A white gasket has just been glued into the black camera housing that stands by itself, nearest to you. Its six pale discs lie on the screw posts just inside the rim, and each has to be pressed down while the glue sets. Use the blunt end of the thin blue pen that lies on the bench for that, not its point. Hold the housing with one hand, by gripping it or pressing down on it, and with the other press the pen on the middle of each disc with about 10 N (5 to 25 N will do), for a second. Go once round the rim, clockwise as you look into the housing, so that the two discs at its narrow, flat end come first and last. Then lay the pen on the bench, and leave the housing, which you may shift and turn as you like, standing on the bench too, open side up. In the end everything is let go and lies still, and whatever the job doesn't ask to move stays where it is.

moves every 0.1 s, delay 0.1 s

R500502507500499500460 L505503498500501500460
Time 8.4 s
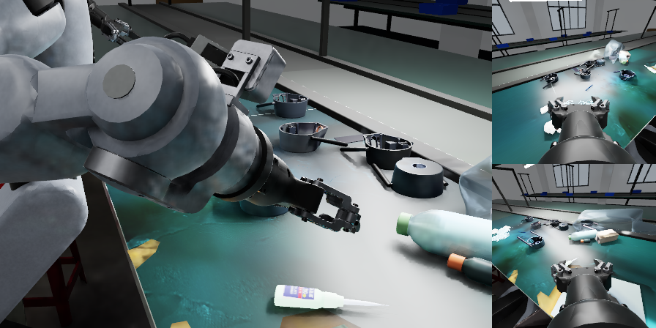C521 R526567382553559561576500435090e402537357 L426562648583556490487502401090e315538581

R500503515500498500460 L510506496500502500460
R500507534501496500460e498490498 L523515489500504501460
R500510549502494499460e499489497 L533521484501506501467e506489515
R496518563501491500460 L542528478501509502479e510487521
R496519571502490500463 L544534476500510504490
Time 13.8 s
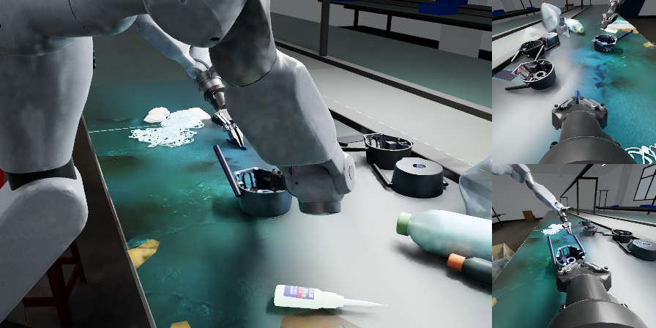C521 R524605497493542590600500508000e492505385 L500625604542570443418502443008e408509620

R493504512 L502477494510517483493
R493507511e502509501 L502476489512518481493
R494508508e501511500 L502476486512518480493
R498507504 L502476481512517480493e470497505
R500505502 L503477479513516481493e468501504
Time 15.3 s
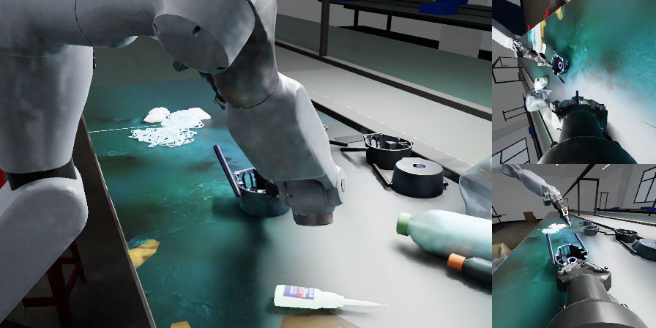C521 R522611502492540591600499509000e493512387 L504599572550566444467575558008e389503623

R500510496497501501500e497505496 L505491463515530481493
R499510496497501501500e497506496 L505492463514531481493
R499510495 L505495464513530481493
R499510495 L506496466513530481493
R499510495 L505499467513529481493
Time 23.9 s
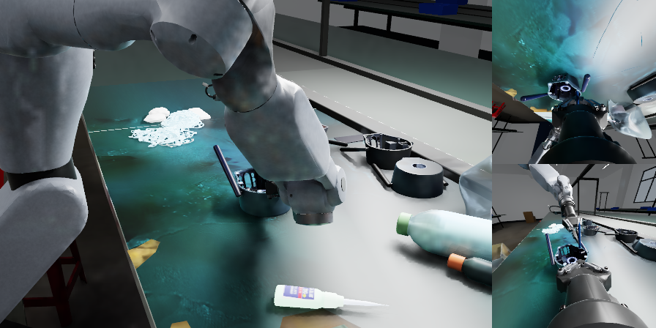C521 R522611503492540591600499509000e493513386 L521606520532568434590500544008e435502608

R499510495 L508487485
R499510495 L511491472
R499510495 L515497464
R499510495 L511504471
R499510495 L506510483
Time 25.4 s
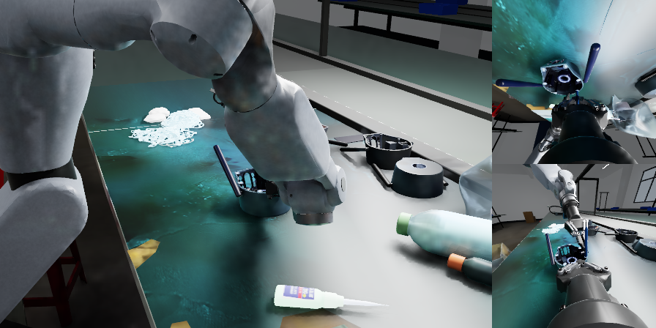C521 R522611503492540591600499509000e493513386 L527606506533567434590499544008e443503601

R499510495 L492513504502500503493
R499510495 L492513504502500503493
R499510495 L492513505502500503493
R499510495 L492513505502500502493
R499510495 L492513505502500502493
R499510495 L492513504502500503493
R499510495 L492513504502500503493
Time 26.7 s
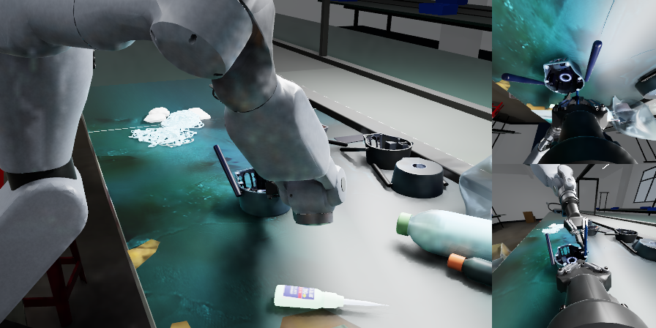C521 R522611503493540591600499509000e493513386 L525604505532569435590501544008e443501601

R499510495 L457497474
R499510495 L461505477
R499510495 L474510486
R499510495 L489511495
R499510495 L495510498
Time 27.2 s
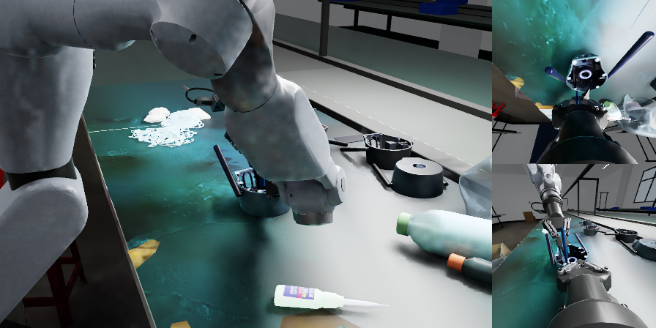C521 R522611503493540591600499509000e493513386 L512604496532569435590500544008e441499603

R499510495 L496510502
R499510495 L494512504
R499510495 L493512505
R499510495 L493514505
R499510495 L493513505
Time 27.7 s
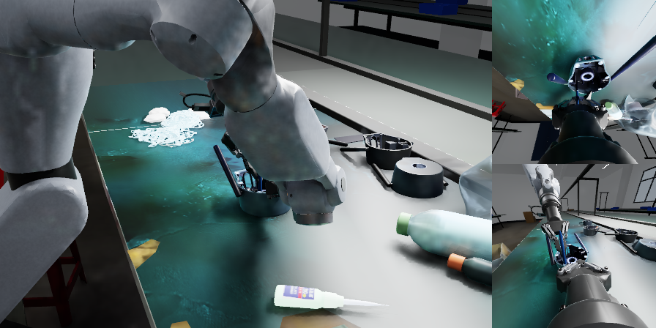C521 R522611503492540591600499509000e493513386 L511606496533568434590500544008e441501603

R499510495 L493513505
R499510495 L493513505502500502493
R499510495 L493513505502500502493
R499510495 L493513505502500502493
R499510495 L493513505502500502493
R499510495 L493513505503500502493
R499510495 L493513505503500502493
R499509495 L493513505502500503493
R499509495 L493513505502500503493
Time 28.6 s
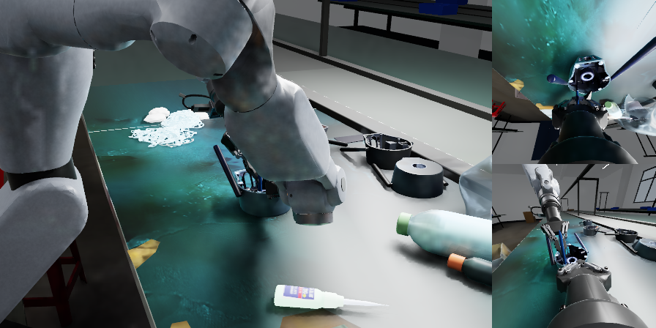C521 R522611503492540591600499509000e493513386 L511606496533567434590499544008e440501603

R499510495 L493513505502500503493
R499510495 L493513505503500502493
R499510495 L493513505503500502493
R499510495 L493513505502500502493
R499510495 L493513505502500503493
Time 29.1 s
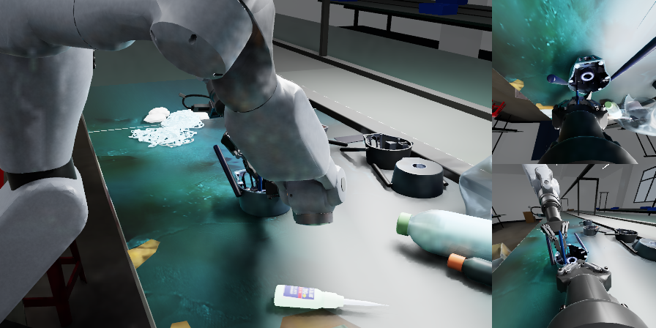C521 R522611503492540591600499509000e493513386 L511606496533567434590499544008e440501603

R499509495 L493513505502500503493
R499509495 L497504503502500503493
R499510495 L501496500503500502493
R499510494 L496491506504501502493
R499510494 L491487510503501501493
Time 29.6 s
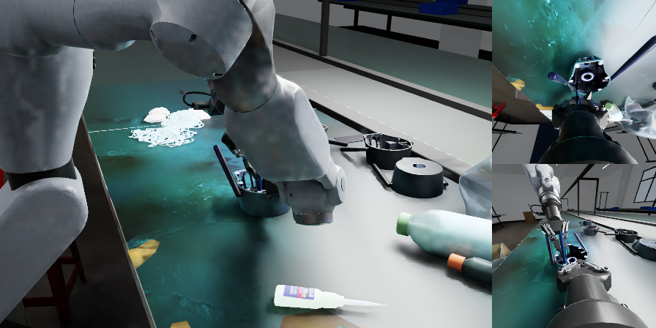C521 R522611503493540591600499509000e493513386 L510605497531570435590500544008e440499603

R499510494 L482492520504500502493
R499510494 L474499526505500503493
R499510495 L479505521503500502493
R499510494 L486509513
R499510494 L493510506
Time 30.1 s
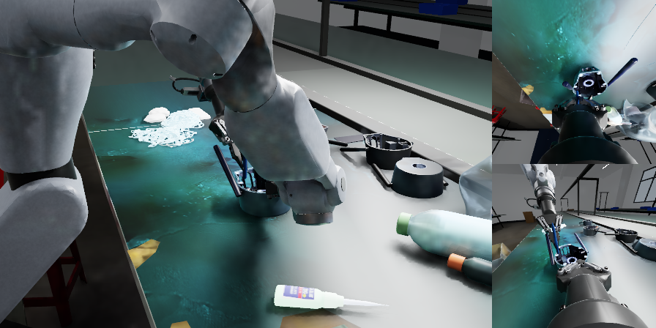C521 R522611503493540591600499509000e493513386 L503603505530574439590500544008e433494607

R499510494 L497510502
R499510494 L497510502
R499510494 L494512504
R499510494 L493511505
R499510494 L492512505
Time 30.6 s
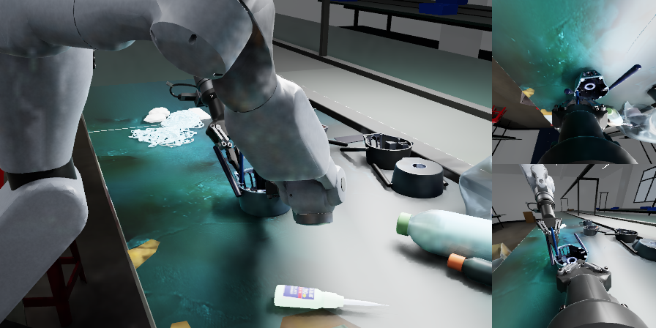C521 R522611503493540591600499509000e493513386 L501606506530573438590500544008e432495608

R499510494 L492512505
R499510494 L493511505502500502493
R499510494 L493511505503500503493
R499510494 L493511505503500503493
R499510494 L493511505502500502493
R499510494 L493511505
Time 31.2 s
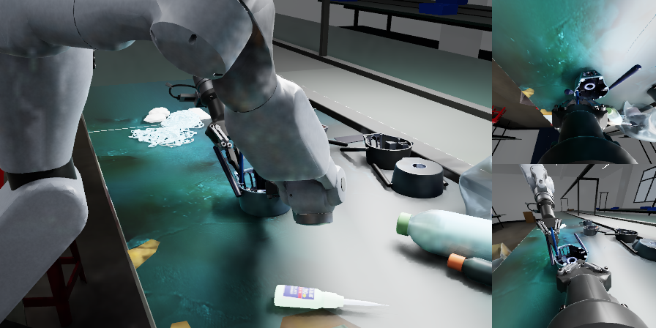C521 R522611503493540591600499509000e493513386 L501606506531573438590499544008e432495608

R499510494 L493511505502500502493
R499510494 L493511505502500503493
R499510494 L493511505502500503493
R499510494 L493511505502500503493
R499510494 L493511505502500502493
R499510494 L493511505502500502493
R499510494 L497504502502500502493
R499510494 L501496500502500503493
R499510494 L505490508501502502493
R499510494 L510485515500504499493
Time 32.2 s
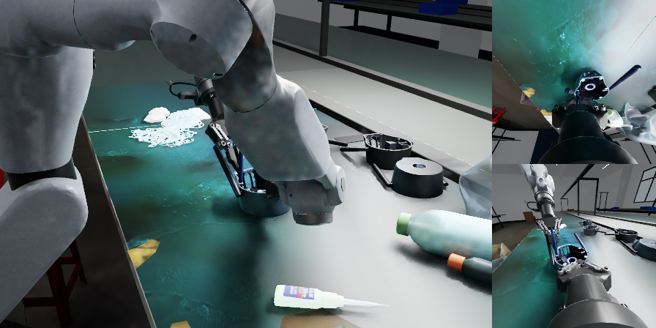C521 R522611503493540591600499509000e493513386 L501605507528574439590501543008e432494608

R499510494 L508490530499505498493
R499510494 L500496539498507499493
R499510494 L493508534499504500493
R499510494 L491513520
R499510494 L490513506
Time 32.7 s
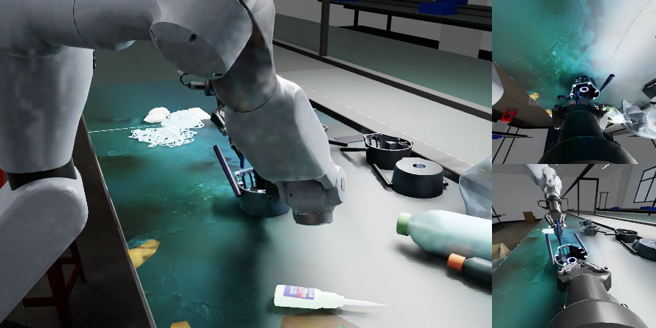C521 R522611503493540591600499509000e493513386 L501603519524572435594500535008e426493611

R499510494 L495510502
R499510494 L496509502
R499510494 L495511504
R499510494 L494510504
R499510494 L493511505
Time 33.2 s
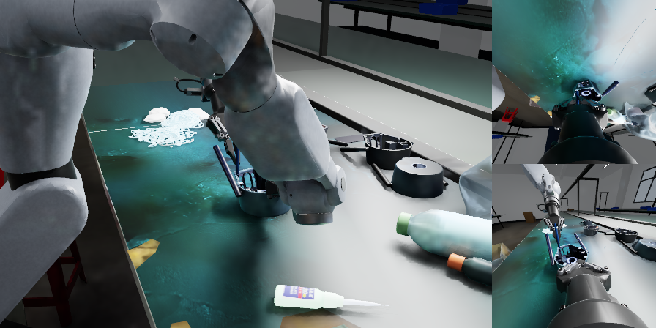C521 R522611503493540591600499509000e493513386 L499606520524571434594500535008e425494612

R499510494 L494511505
R499510494 L494511505
R499510494 L494511505
R499510494 L494511505
R499510494 L494511505
R499510494 L494511505
R499510494 L494511505
R499510494 L494511505
R499510494 L494511505
R499510494 L494511505
R499510494 L494511505
R499510494 L494511505
R499510494 L498503502
R499510494 L502495499
R499510494 L502487508501499502493
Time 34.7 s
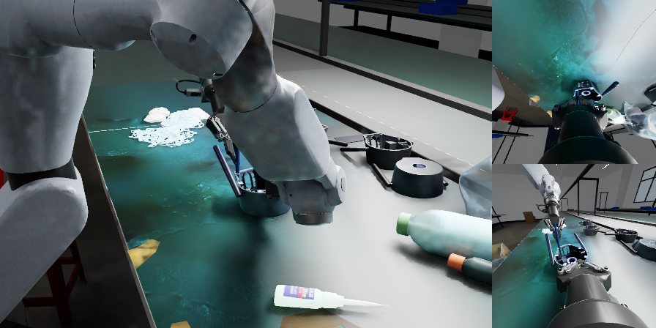C521 R522611503493540591600499509000e493513386 L499606521524571434594500535008e424494613

R499510494 L503480516499497502493
R499510494 L504481525494483510493
R499510494 L504485528489470517493
R499510494 L502489533487466519493
R499510494 L500490534486467519493
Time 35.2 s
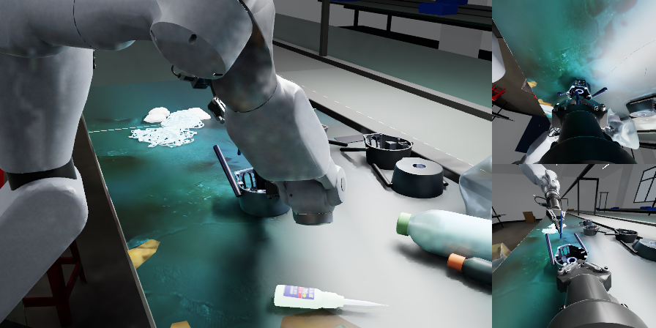C521 R522611503493540591600499509000e493513386 L500597530531569434578521559008e413493616

R499510494 L500491537486467519493
R499510494 L500493538485468518493
R499510494 L500495540485470517493
R499510494 L499498541484470518493
R499510494 L500500543484471517493
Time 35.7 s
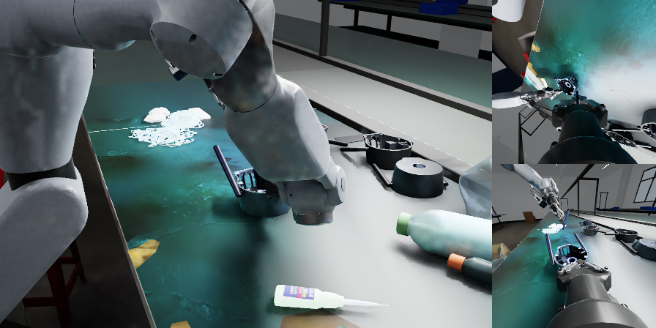C521 R522611503493540591600499509000e493513386 L501593549546564439521559578008e394497622

R499510494 L500502543484473517493
R499510494 L500504543484474517493
R499510494 L501505542484475517493
R499510494 L500509541484477517493
R499510494 L500510540484478517493
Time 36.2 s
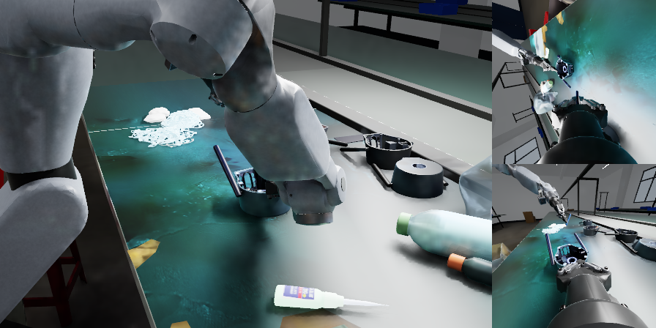C521 R522611503493540591600499509000e493513386 L501594569554562443465578552008e383501623

R499510494 L499513539484480517493
R499510494 L498515537485481517493
R499510494 L499518535486482518493
R499510494 L499518531485483519493
R499510494 L498520529486483519493
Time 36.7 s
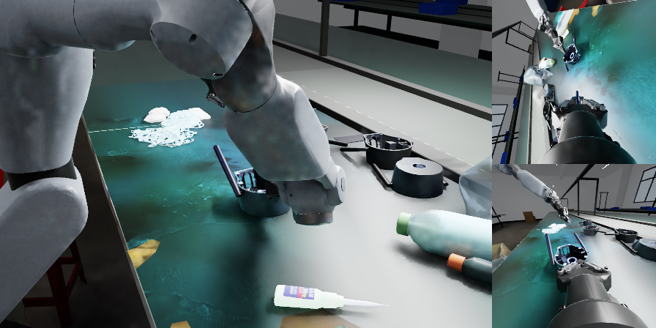C521 R522611503493540591600499509000e493513386 L502599585555562445432572514008e385501623

R499510494 L498521528487484520493
R499510494 L498522524488485520493
R499510494 L499522523488485520493e520508499
R499510494 L498524520488482521493e513512500
R499510494 L500522517489479520493
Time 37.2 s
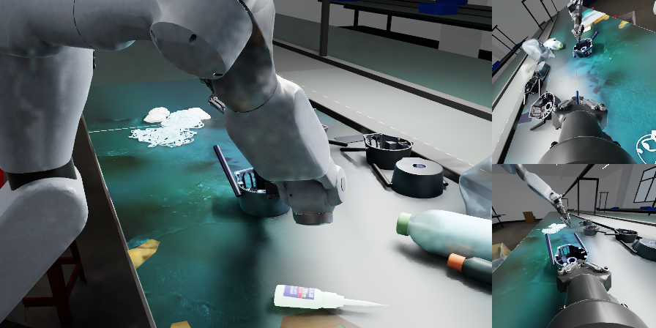C521 R522611503493540591600499509000e493513386 L501610598548567443412538471008e397501622

R499510494 L501519511490479518493
R499510494 L500517508491481517493
R499510494 L499515505492484514493
R499510494 L500513504493486512493
R499510494 L499517503496492507493
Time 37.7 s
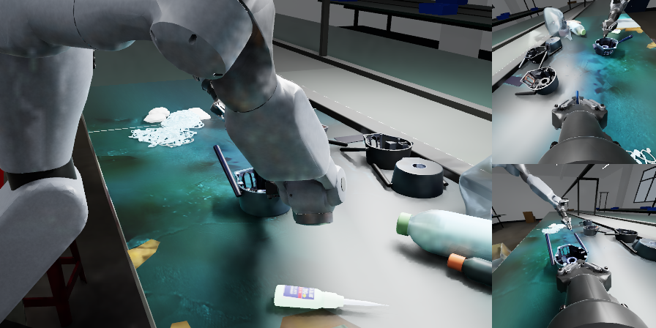C521 R522611503493540591600499509000e493513386 L501618603546572448422504438008e401504622

R499510494 L500520503
R499510494 L499517503
R499510494 L500511502
R499510494 L501504501
R499510494
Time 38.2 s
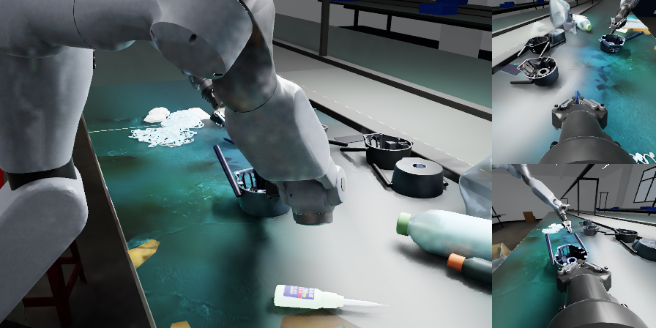C521 R522611503493540591600499509000e493513386 L500625604545573448425500434008e405507621

R499510494
R499510494
R499510494
R499510494
R499510494
R499510494
R499510494 L501500500500500500520
R499510494 L500500500500500500520
R499510494 L500500499500500500517
R499510494 L500500500500500500505
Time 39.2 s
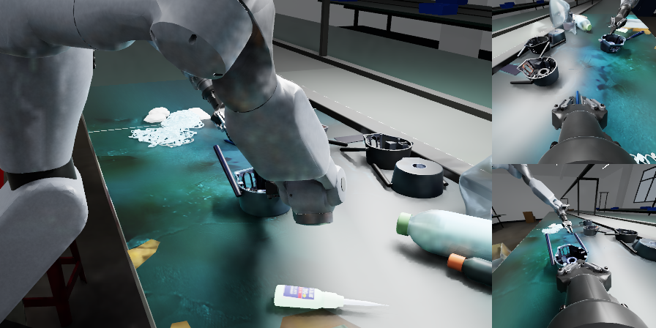C521 R522611503493540591600499509000e493513386 L501625604545573448425500434025e405507621

R499510494 L500500500
R499510494
R499510494
R499503494 L499494500
R499497494 L499487500
R499482490498500501527 L498472503
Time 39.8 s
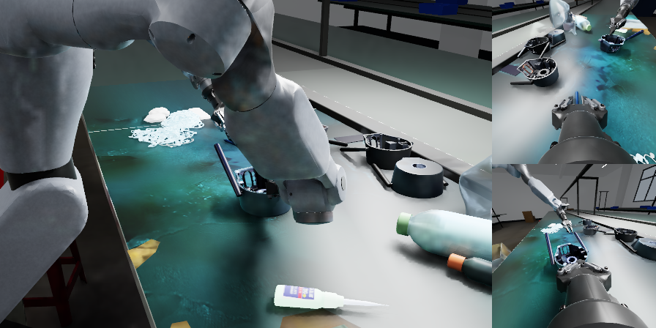C521 R522611502493541591600500508000e492512385 L501624604545572448425500434027e403506621

R499467489500500500527 L496461505
R502460486501500499522 L495455509
R500462482501499500506 L492455510
R501473484 L494467509
R501482490 L497478506
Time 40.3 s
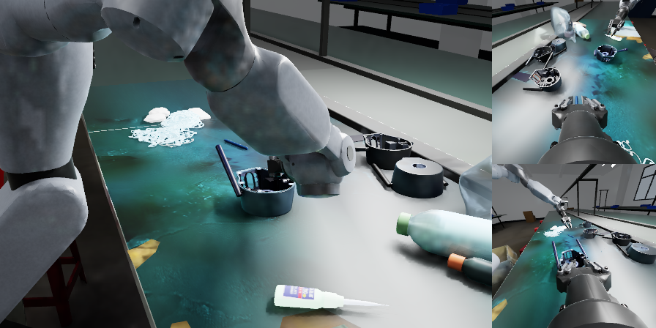C521 R523596494492542590600500508026e483507375 L498605608545573448425500434027e393500622

R498492496 L497491502
R499497499e495502496 L498497501
R498500500
hold
hold
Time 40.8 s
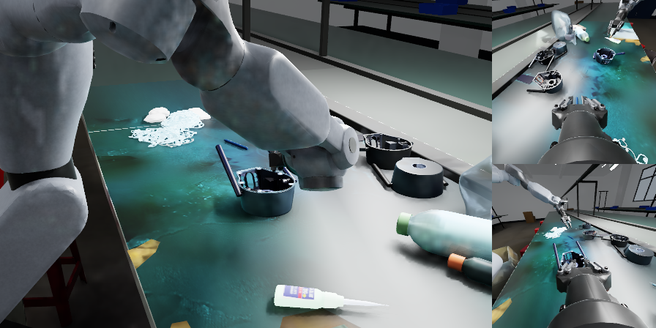C521 R523593492492542590600500508026e479507372 L497601608545572448425500434027e390498622

hold
hold
hold
hold
hold
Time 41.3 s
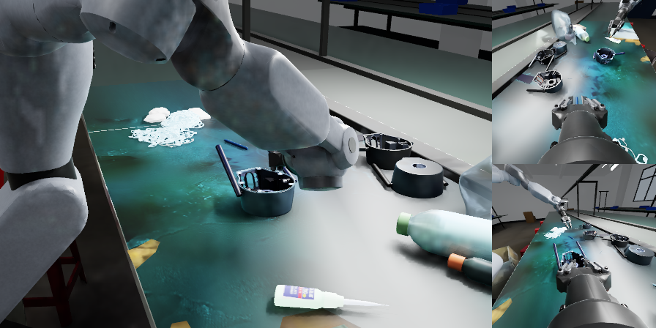C521 R523593492492542590600500508026e479507372 L497601608545572448425500434027e390498622

hold
hold
hold
hold
hold
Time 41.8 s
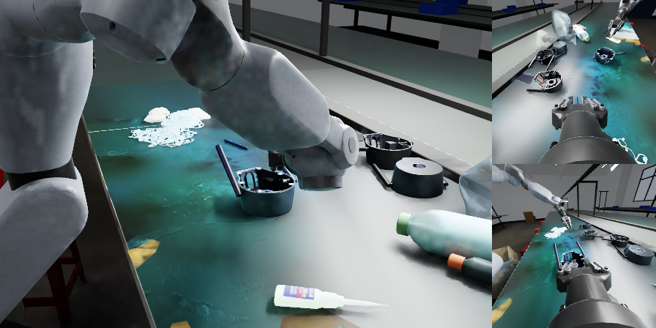C521 R522593492492542590600500508026e479507372 L497601609545572448425500434027e390498622

hold
hold
hold
hold
hold
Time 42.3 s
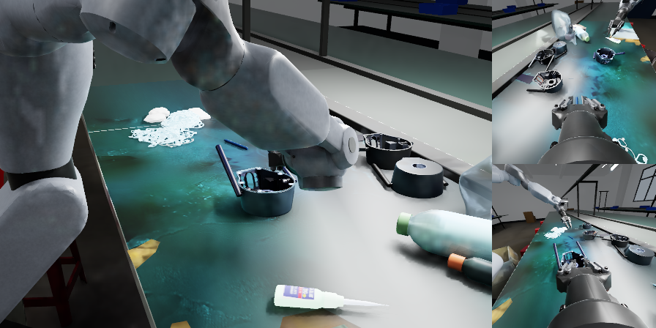C521 R522593492492542590600500508026e479507372 L497601609545572448425500434027e390498622

done
